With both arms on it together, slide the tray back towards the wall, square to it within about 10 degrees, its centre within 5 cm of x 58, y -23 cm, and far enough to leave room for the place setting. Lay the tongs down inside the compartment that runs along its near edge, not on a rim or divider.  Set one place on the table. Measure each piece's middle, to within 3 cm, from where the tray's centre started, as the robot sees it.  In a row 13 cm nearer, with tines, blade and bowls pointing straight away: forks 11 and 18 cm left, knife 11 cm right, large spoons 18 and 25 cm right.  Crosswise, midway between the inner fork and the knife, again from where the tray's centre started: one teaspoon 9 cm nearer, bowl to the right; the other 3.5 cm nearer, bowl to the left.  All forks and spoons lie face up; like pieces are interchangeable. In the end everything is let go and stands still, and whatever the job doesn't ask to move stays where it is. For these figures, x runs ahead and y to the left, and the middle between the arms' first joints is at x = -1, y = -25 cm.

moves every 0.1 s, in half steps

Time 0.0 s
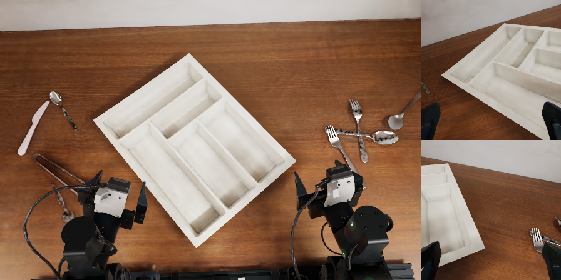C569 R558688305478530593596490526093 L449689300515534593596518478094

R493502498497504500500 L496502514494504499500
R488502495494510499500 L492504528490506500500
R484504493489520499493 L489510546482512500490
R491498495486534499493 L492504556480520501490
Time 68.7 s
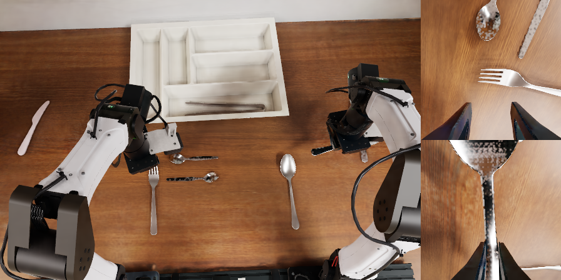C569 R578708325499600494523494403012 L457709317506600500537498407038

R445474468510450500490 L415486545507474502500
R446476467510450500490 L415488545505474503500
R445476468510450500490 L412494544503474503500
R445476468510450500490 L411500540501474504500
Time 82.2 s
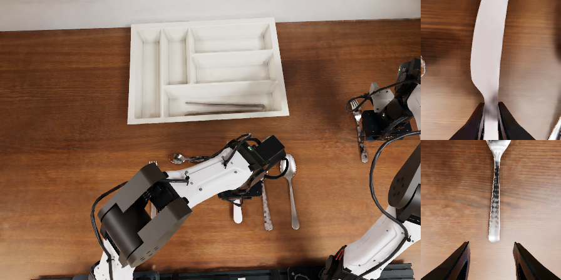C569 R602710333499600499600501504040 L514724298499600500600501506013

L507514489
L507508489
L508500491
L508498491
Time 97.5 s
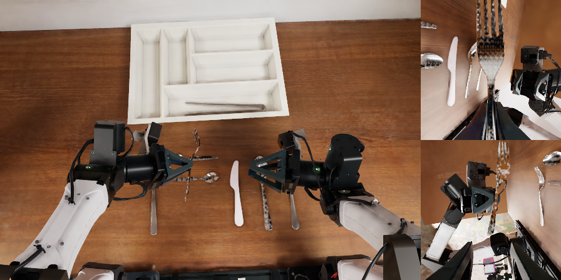C569 R522684304401508512507599488035 L487690306587545520542411518009

R515486508523500494500 L416488499541510549493
R515486508521500493500 L412492500541508552493
R515484508523498494500 L411498499538508555493
R516482510526498494500 L410504494532506554493
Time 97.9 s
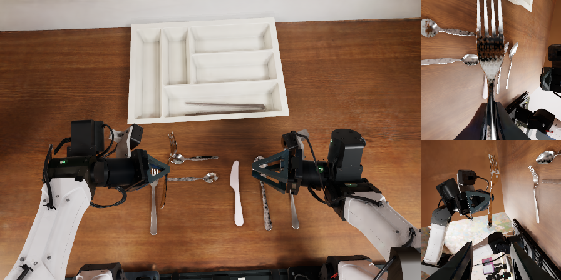C569 R524684304401512512510598485035 L473690303573565523564424509009

R517482512526498494500 L408510493528506555493
R517482512528498493500 L407516491525504555493
R517482512528498493500 L409522490522502557493
R517484514528498493500 L412530488519500557493
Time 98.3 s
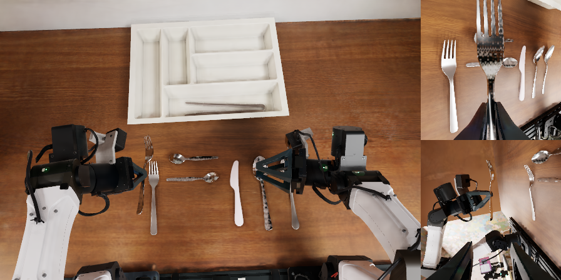C569 R526683303402516511514598486035 L459693302553580530583444503009

R517488514526500491500 L413540483515498555493
R520494515524500491500 L421562477509498555493
R523498515519500489500 L429578473506496555493
R527502517518500485500 L441588473505494553493
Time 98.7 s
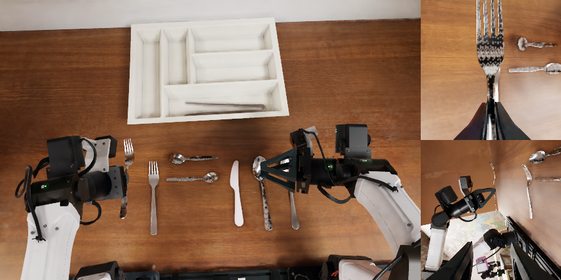C569 R529682303402519510518597486035 L448700301528588538595469502009

R529502520522500482500 L453590474505494553493
R534502519523500478500 L468590477502494550493
R534504519522498479500 L476584478500490541493
R531506516520498481500 L479572478500488534493
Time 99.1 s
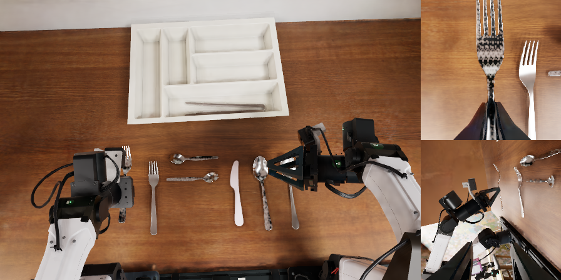C569 R533681304404526510525596488035 L445712301507590543600492500009

R533508514519498479500 L479558478498488523493
R536508515515498477500 L483550480496490514493
R527508514512498483500 L487538482495492507493
R527510514512498483500 L493536479493496504493
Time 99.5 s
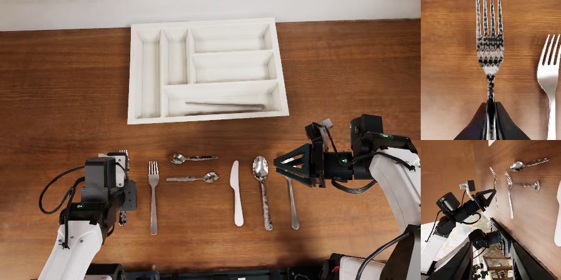C569 R536681305407534511533594492035 L443717301499590544600499504009

R526508510507498484500 L496536483496498501493
R529506510506500485500 L497538481
R529506510506500485500 L498538478493498501493
R528506508506500485500 L499536480493498501493
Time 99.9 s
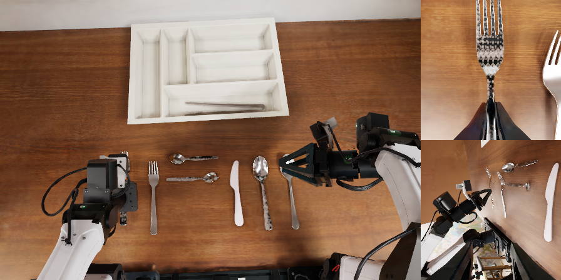C569 R539681305409540511539592492035 L443720301499590544600499504009

R526506510506498485500 L497536481
R523506509504498486500 L499532480
R518506509504500492500 L499526477
R514506507503500495500 L499520480
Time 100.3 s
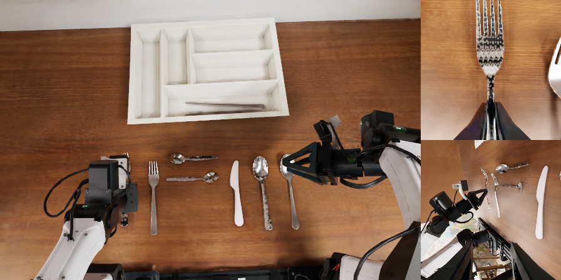C569 R541682305411544511544590493035 L443722300498590544600500505009

R511504507 L499518483
R509504505 L499518483
R508504506 L500518482
R508502506 L500514484
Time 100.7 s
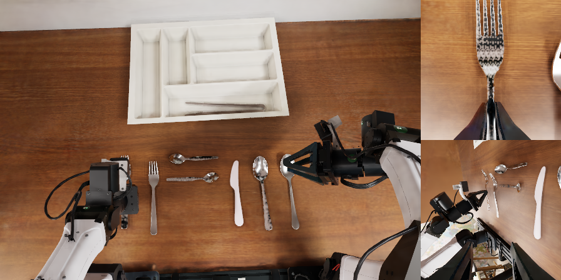C569 R542682306411545511544589494035 L443724299498591542600500505009

R507502505 L499508493
R504500505
hold
hold
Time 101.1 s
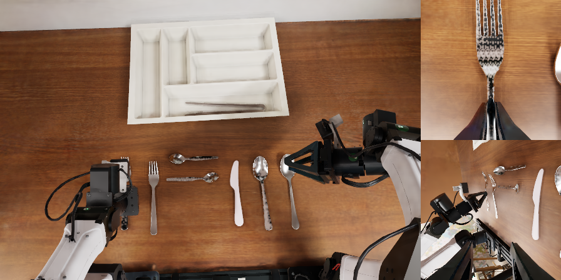C569 R543682306412545511545589494035 L443725298498591542600500505009

hold
hold
L500500497500500500525
L500500497500500500525
L500500500500500500517
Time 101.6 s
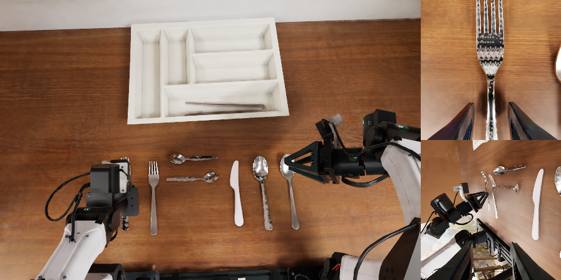C569 R543682306412545511545589494035 L443725298498591542600500505032

hold
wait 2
L502452483
L502408465
L497378490510500500500
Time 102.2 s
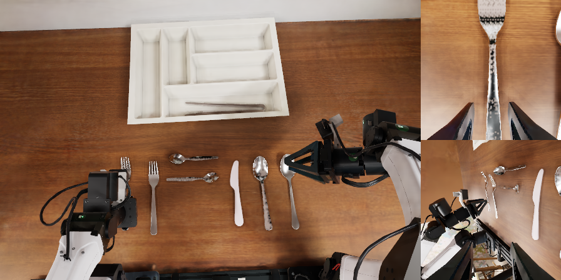C569 R543682306412545511545589494035 L443720290498594535600500505032

L492370528523500499500
L487386521516500500500
L485398510509502498500
L486414511512502498500
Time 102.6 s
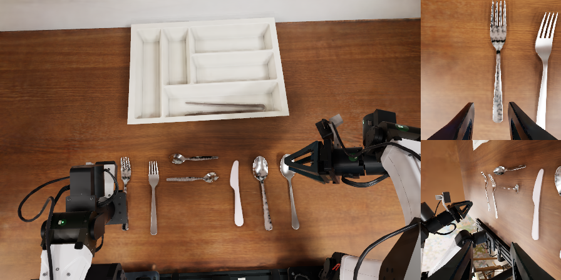C569 R543682306412545511545589494035 L440704290496592538600501507032

L489432512512504498500
L490450503509506498500
L486456502507506496500
L487462503509506498500
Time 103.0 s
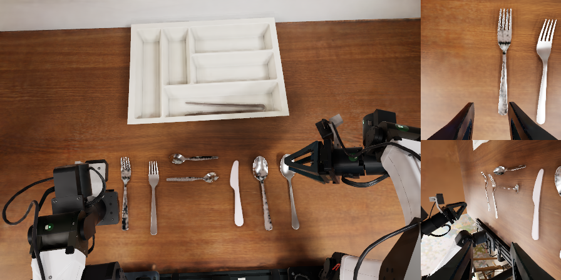C569 R543682306412545511545589494035 L437699289496592539600501508032

L490466503509508498500
L491470502509508498500
L493470504509506498500
L498470507509506498500
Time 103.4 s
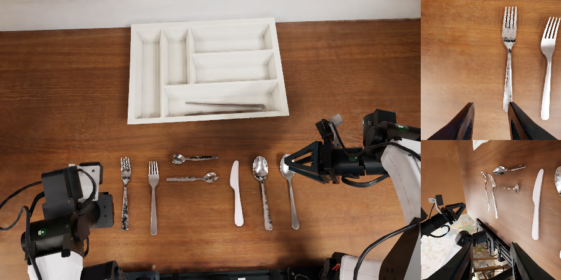C569 R543682306412545511545589494035 L435698287497592539600500508032

L502472512507506499500
L502474512507506499500
L502474512509504498500
L502474512509504498500
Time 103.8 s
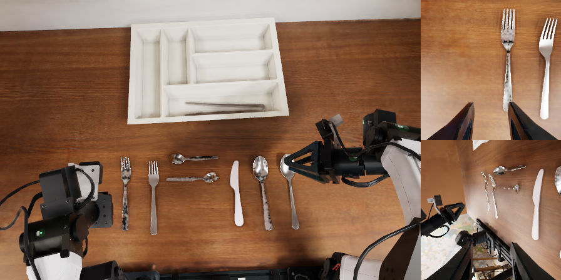C569 R543682306412545511545589494035 L435697288497592540600500506032

L502480509507502499500
L501488504
L501494502
hold
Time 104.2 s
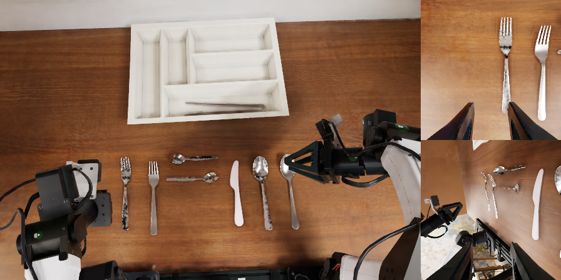C569 R543682306412545511545589494035 L436695289498590543600500505032

hold
hold
hold
hold
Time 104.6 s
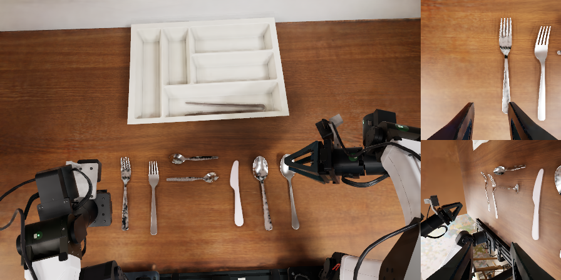C569 R543682306412545511545589494035 L436695289498590543600500505032

hold
hold
hold
hold
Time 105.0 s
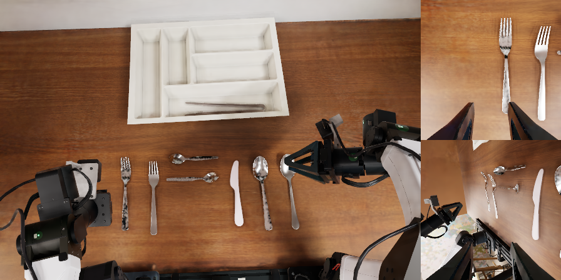C569 R543682306412545511545589494035 L436695289498590543600500505032

hold
hold
hold
hold
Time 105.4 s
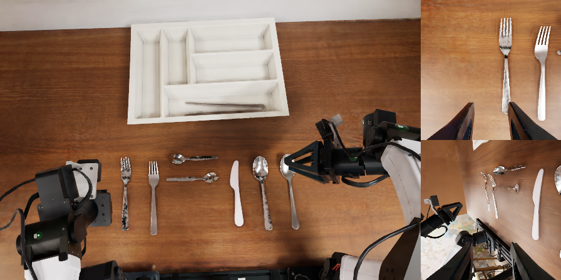C569 R543682306412545511545589494035 L436695289498590543600500505032

done
